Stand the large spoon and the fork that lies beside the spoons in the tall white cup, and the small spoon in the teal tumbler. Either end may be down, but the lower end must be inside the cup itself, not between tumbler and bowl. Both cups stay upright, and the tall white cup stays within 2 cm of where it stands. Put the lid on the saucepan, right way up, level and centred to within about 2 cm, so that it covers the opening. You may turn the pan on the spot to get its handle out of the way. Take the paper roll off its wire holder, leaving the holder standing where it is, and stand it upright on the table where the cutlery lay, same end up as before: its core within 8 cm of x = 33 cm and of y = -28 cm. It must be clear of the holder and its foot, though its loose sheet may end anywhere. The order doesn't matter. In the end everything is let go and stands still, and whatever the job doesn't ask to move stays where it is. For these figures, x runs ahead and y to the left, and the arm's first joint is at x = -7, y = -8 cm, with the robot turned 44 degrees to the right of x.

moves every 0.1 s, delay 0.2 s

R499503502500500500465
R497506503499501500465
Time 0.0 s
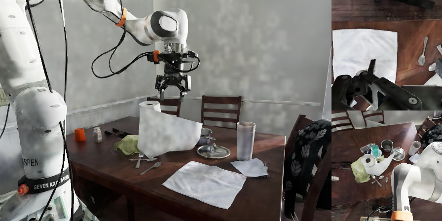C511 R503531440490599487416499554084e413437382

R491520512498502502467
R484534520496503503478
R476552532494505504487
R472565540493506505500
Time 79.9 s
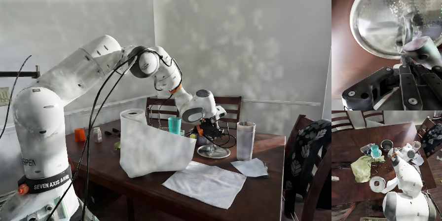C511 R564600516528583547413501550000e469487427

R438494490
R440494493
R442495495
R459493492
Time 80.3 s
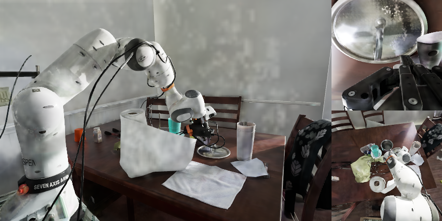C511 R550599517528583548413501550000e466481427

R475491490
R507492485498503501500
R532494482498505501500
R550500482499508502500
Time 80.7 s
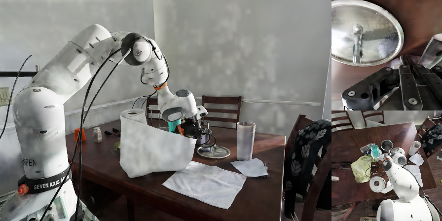C511 R542598518528583548413501549000e463477427

R560505487499509503500
R550508495499507503540
R537511501499505502540
R519511505499503502540
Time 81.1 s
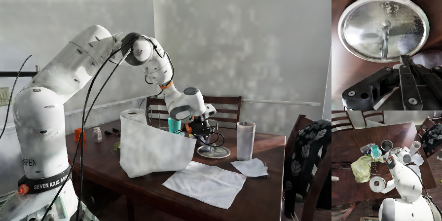C511 R558596512531584545417501555002e465480426

R507509507499502502536
R500506506498501502527
R498504504498501502518
R498503502498501502508
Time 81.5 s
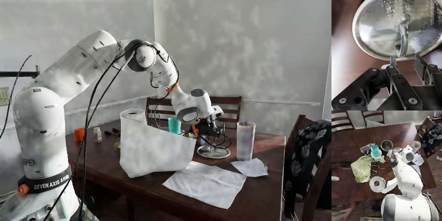C511 R563598512532583545418501557035e467484427

R498503500
R499503500
R499502500
hold
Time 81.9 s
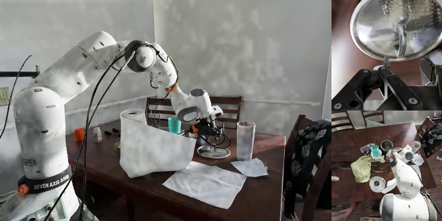C511 R563598513531584544418501557048e467484429

hold
hold
hold
hold
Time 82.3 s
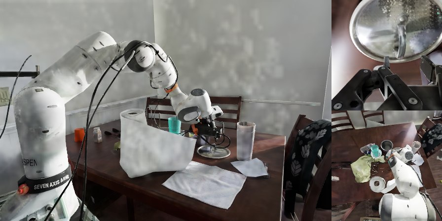C511 R563599513531585543418500558048e466485429

R501504501
R502507502
R505518507
R508527511
R509530513
R510529513
R509521511
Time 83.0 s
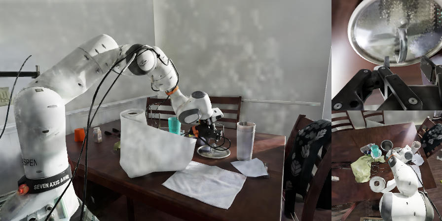C511 R563603514530585543418500557048e467488430

R508513508
R506506506
R504501504
R503499502
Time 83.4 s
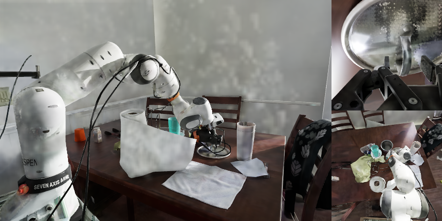C511 R565610517531585543418500557048e469496432

R502499501
hold
hold
R500500500500500500460
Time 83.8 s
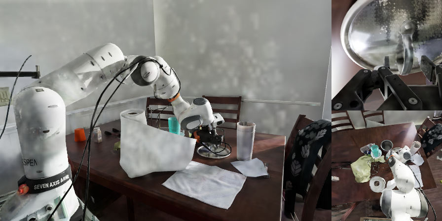C511 R566610517531585543418501557048e469497432

R500500500500500500460
R500499500500500500460
R500499500500500500464
R500499500500500500474
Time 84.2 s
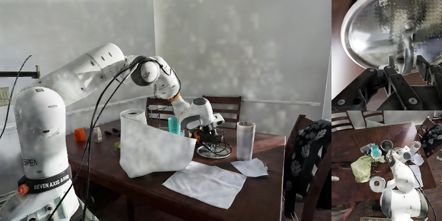C511 R566610517531585543418500558025e469497432

R500500500500500500484
R500500500500500500486
R500500500500500500486
R500498499500500500486
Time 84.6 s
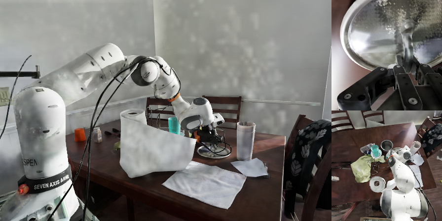C511 R566610517531585543418500558013e469496432

R500496499
R497489492
R495482484
R494465478
R492448473500499500490
R491426477500497500490
R488411482500496500490
R484410492500495500490
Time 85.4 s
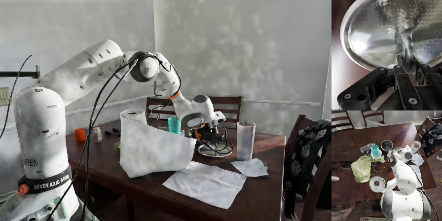C511 R568602513532584543419501559013e468490430

R481415498499495501490
R476442518499496501490
R473467537499496501490
R471492555499497500490
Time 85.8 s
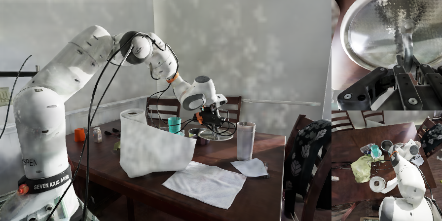C511 R567578515530584545416500555013e463478427

R474506568499497500490
R480512576
R486514581501497499490
R493516576502498498490
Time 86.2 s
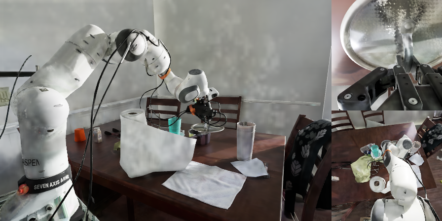C511 R557577529527585545415500552013e459478432

R497518570502498498490
R504521550502499498490
R508524534
R511521519
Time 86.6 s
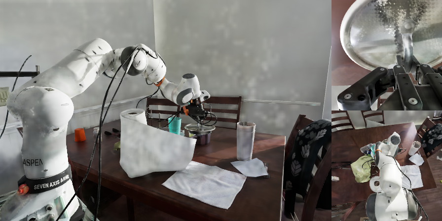C511 R551584552525586545413500550013e458492442

R511516510
R510507506
R508502504
R506502502
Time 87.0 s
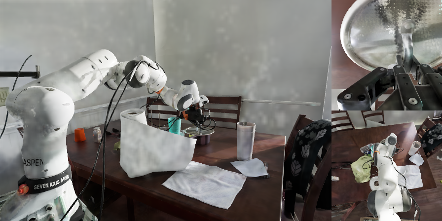C511 R552590556526585545413501549013e458502445

R505502501
R504502500
R504502500
R504502499
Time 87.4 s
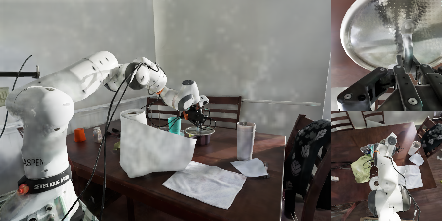C511 R552590556527585546413501549013e459504445

R503502499
R502502499
R500502499
R499502500500499501522
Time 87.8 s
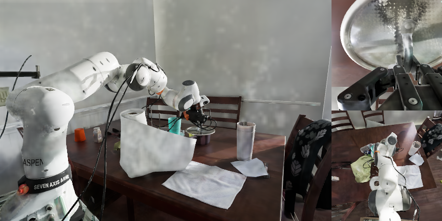C511 R554590556527584546413501550013e459504445

R498502500500499500522
R498502500500499500522
R498499501500499500513
R498496502
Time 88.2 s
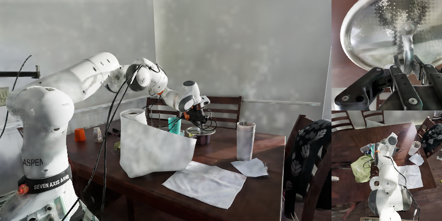C511 R554591556527585546413500550026e459505445

R499494502
R499495501
R500496500
R499497500
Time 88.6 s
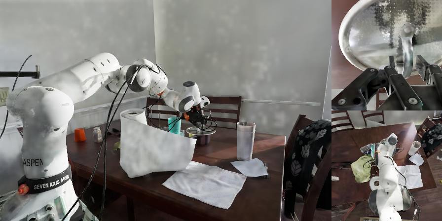C511 R553591556527585546413500550034e459505445

R499498499
R499498499
R499499499
hold
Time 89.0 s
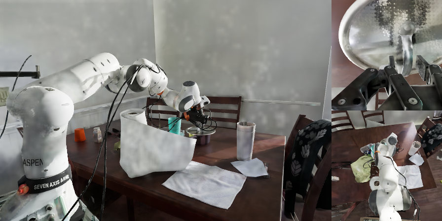C511 R554591556527584546413501549034e459505445

hold
hold
R499500498
R499500498
R499500498
R499501498
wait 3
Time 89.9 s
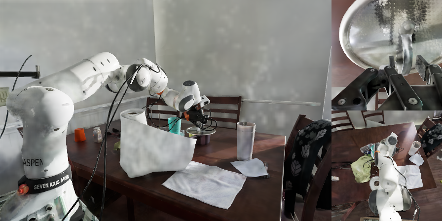C511 R553590556527585546413501549034e459505445

hold
hold
hold
R499497500
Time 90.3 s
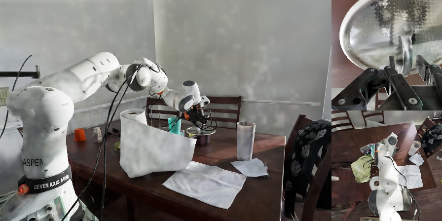C511 R553591556527585546413501549034e459504445

R499495499
R495481492
R491469486
R482451474
R473438464
R467436458500501501540
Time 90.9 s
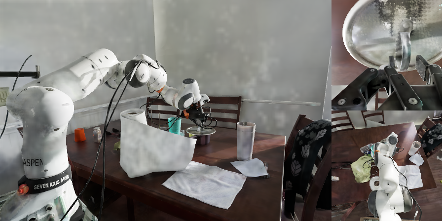C511 R552584554527584546413501549034e458496443

R463439455500501501540
R468457462500501501540
R476474470500501501538
R485490481500501500529
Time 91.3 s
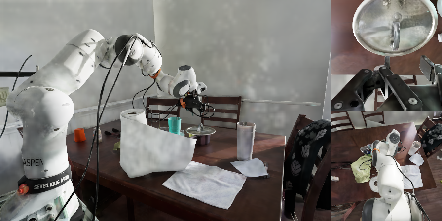C511 R545565545527584547412501548055e453477437

R494499490500502500520
R500502497501502499510
R504501501
R506499502502502498500
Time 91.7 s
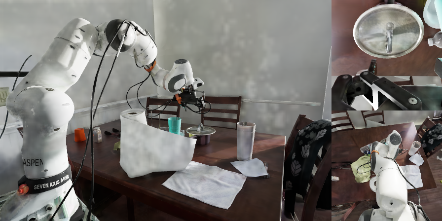C511 R540563540525586545412500548085e449468432

R507497503502502499500
R506497503
R505498502
R505499502
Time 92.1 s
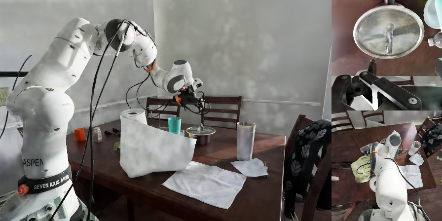C511 R540563540526585546413500549085e449468432

R504499502
R503500502
R502500503
R502501502
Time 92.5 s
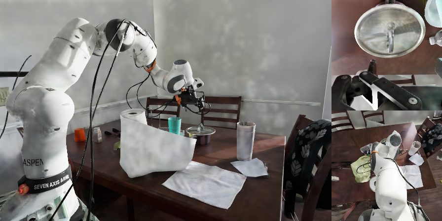C511 R541563540527585546413500549085e449468432

R501501502
R501502502
R501503501
R501503501
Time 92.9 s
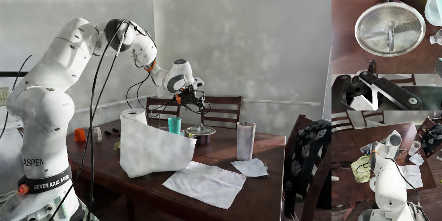C511 R541562540527584546413500549085e448468432

R501502501
hold
hold
hold
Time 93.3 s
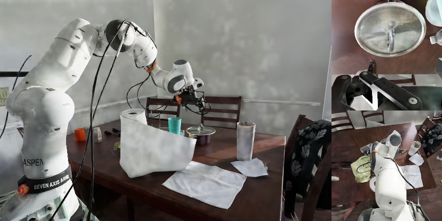C511 R541563540527584546413500549085e449469433

hold
hold
hold
hold
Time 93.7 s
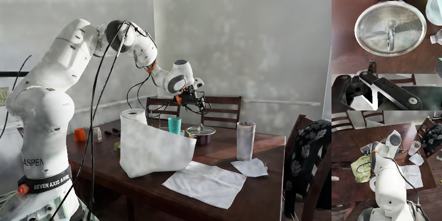C511 R541563541527584547413500549085e449469433

hold
hold
hold
hold
